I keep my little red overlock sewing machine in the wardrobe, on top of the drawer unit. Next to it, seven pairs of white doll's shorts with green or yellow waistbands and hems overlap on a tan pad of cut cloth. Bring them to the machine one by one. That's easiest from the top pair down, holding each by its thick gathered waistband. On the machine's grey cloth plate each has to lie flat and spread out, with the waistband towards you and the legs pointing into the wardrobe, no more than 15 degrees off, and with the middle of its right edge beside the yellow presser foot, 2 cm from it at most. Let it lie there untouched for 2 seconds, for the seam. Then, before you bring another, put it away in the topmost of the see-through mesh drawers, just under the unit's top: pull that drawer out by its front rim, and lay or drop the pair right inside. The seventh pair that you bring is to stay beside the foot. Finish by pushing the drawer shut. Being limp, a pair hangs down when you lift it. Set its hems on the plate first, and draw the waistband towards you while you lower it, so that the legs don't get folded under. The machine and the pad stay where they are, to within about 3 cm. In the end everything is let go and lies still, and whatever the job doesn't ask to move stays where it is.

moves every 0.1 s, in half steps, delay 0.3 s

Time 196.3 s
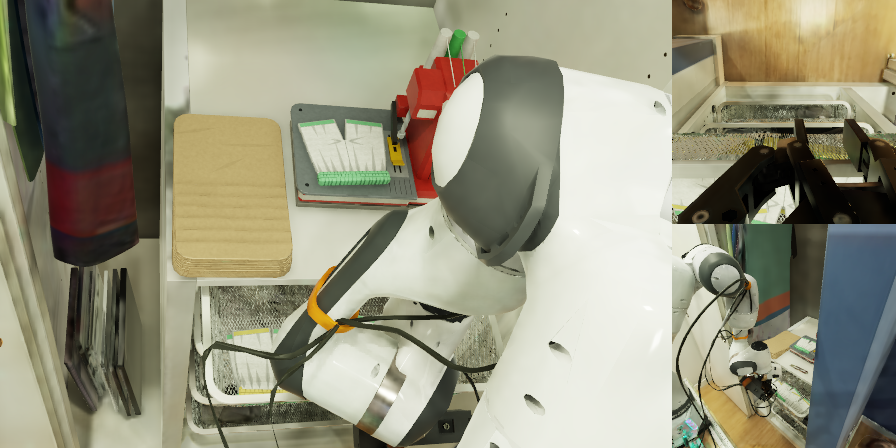C554 R560741346499600503401500485033e560573319

R492504623539506506500
R492502620538506504500
R493500614535506504500
R496500593530504504500e540550519
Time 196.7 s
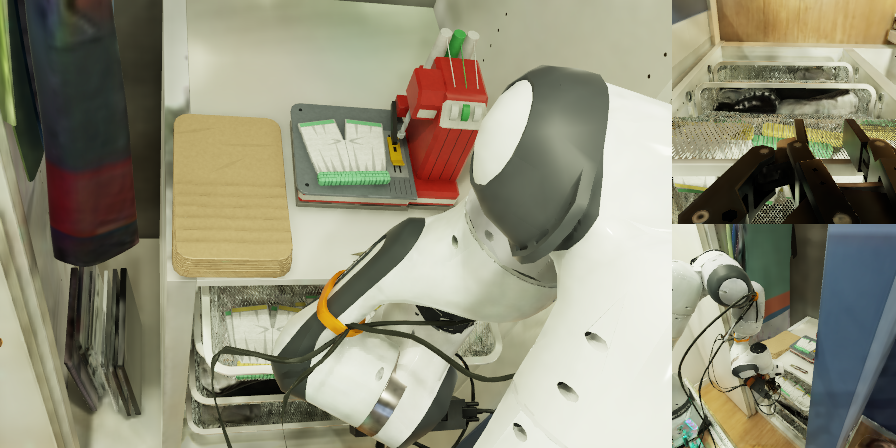C554 R558740359497598520401500484033e568578321

R498496584524504503500e532540512
R499494575520504501500
R499494564516502500500
R501492562513502500500
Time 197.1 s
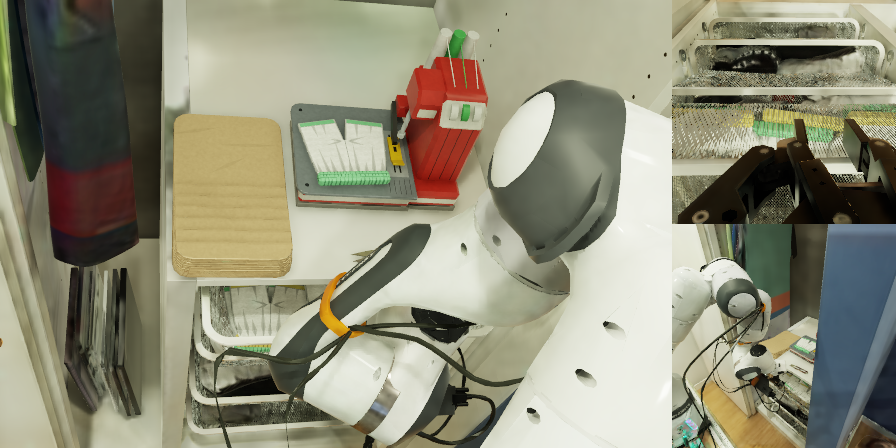C554 R557740369495595532401499486033e572583323

R501490557513502500500
R503488556513502500500
R503490553510502499500
R503490553510502499500
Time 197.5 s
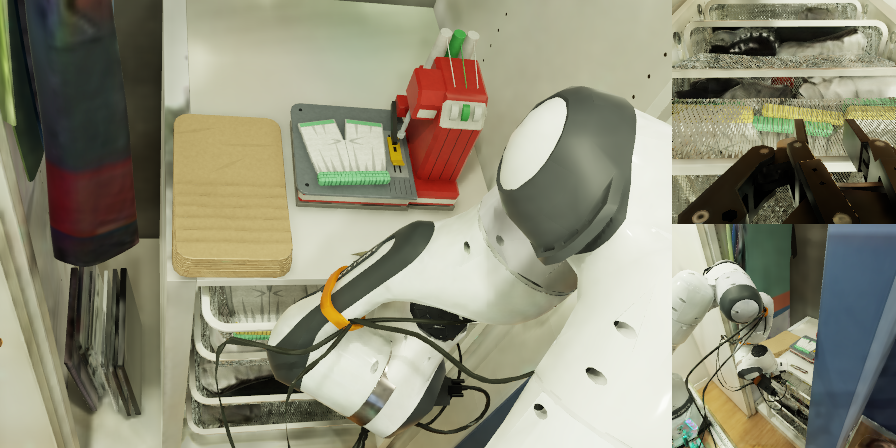C554 R556740373494594535401499486033e574585323

R502490551510502499500
R503490550510502499500
R504492544508502501500
R504494539507502499500
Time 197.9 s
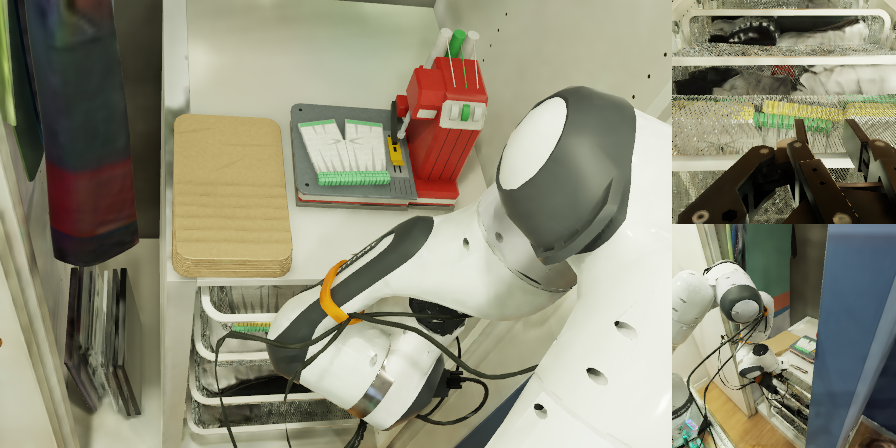C554 R556739376494593537401499486033e574585323

R504494536507502499500
R505496533507502499500
R503496531507502499500
R503496531507502499500
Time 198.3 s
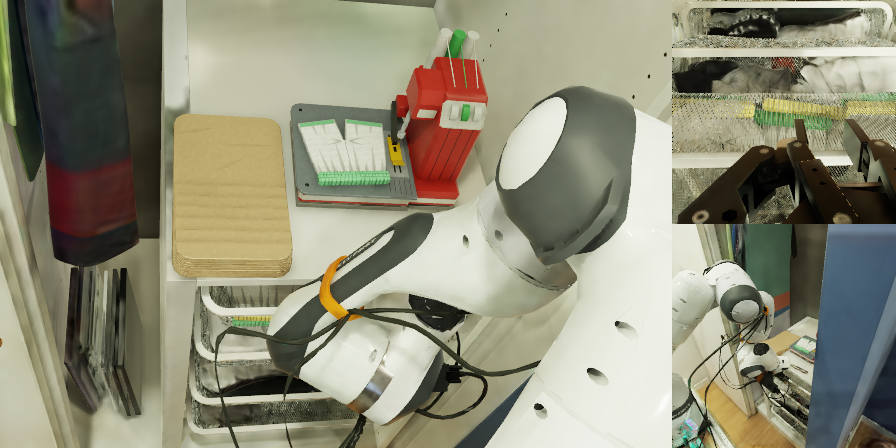C554 R556738378494592538401499486033e574585323

R505496530
R504496523
R505498515
R504500505
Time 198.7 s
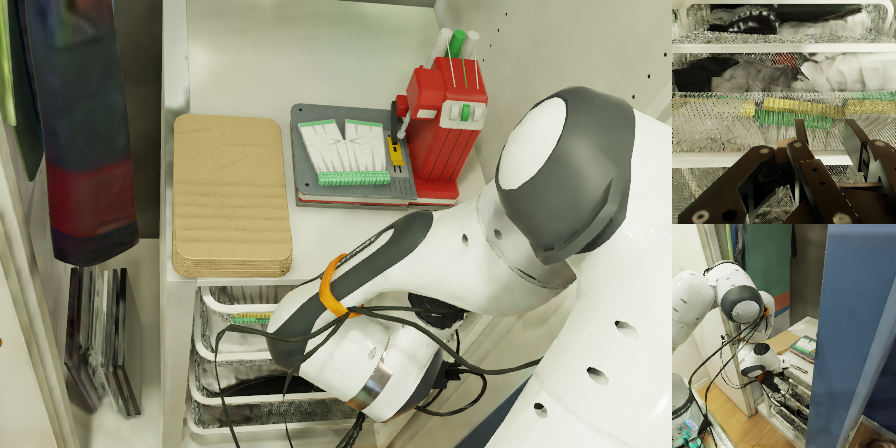C554 R555738380494592539401499486033e574586324

hold
hold
hold
hold
